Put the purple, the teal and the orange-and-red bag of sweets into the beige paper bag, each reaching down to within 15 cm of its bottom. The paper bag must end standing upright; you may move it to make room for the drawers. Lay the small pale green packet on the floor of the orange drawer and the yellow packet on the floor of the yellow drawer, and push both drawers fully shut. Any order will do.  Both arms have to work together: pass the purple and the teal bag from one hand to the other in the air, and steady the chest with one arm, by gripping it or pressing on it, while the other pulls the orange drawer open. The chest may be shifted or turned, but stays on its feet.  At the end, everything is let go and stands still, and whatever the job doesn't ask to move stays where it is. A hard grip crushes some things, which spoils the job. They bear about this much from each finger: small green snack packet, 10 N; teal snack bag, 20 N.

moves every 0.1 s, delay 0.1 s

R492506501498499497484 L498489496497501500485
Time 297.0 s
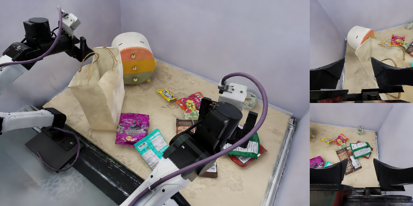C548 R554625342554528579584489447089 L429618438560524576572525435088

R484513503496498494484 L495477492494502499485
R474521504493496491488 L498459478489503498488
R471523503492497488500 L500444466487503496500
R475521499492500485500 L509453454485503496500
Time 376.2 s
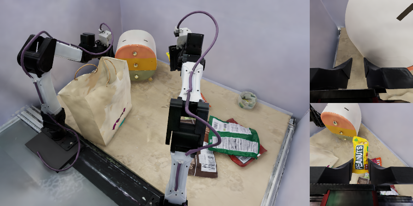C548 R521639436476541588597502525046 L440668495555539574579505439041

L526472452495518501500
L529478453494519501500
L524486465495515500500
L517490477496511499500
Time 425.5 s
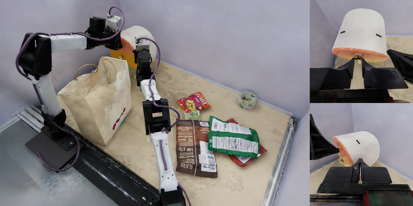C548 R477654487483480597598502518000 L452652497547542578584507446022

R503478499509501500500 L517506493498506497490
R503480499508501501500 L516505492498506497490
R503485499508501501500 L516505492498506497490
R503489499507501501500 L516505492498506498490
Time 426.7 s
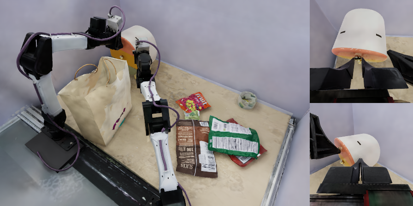C548 R477653487483474595598501518000 L453652497547542578584507446022

R503501499 L514505491497506498490
R503501500 L514505491497506498490
R503501500 L514505491497506498490
R503501500 L514505491497506498490
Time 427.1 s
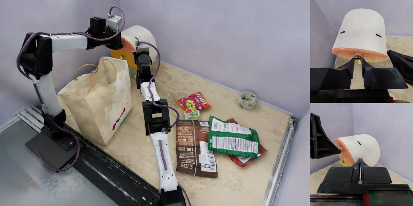C548 R477653487483472595598501518000 L453652497547542578584507446022

R503501500 L514505491497506498490
R503501500 L514505491497506498490
R503501501 L514505491497506498490
R502501501 L513505491497506498490
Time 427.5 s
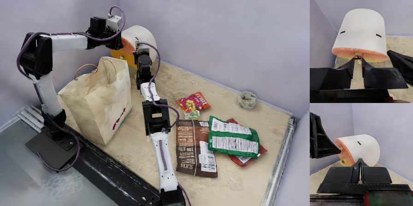C548 R477653487484471594599502517000 L453652497547542578584507446022

L513505491498506498490
L513505491498505498490
L513505491497505498490
L513505491497505498490
L513505491497505498490
L513505491497505498490
L513505491497505498490
L512505491497505498490
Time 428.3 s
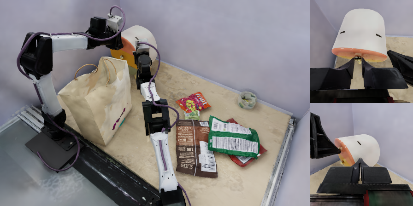C548 R477653487484471595599502517000 L453652497547542578584507446022

L512505491497505498490
L506505496498507497490
L500505501499509497490
L501505500499509497514
L501505499499508497509
R501498500 L501505497499506498509
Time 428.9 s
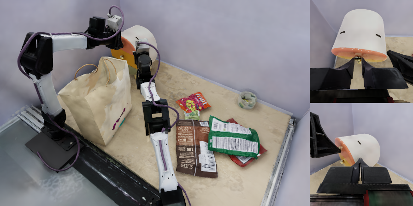C548 R477654487484472595599502517000 L454652497553541575581504441033

R501498500 L497505500
R501498500 L497505500
R501498500 L497505500
R501498500 L497505500
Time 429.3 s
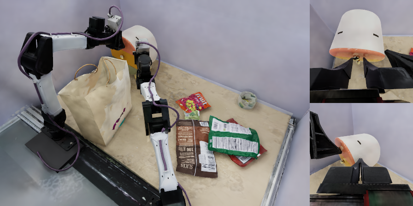C548 R477654487484472595599502517000 L454652497553541574580504440033

R501498500 L497505500
R501498500 L498505501500503500500
R501498500 L499505502500505500500
R501498500 L500505503501507499500
R500498499 L500505503501509499500
R500498499 L500505502501507499500
R500498499 L500505501500506500500
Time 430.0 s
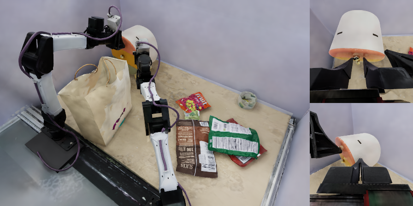C548 R477654487485473595599502517000 L455652498557539572577503437033

R500498499 L499505500500504501468
R500497499 L499505499499503501468
R499497499 L501505497499503501477
R499498499 L501505496499503501479
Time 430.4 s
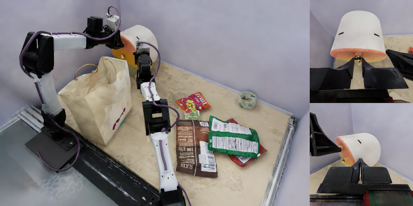C548 R477654487485473595599502516000 L454652499558538572577504436022

R499498499 L501505496499503501479
R499497499 L501505496499503501479
R499497500 L501505496499503501490
R499497500 L501505496499503501490
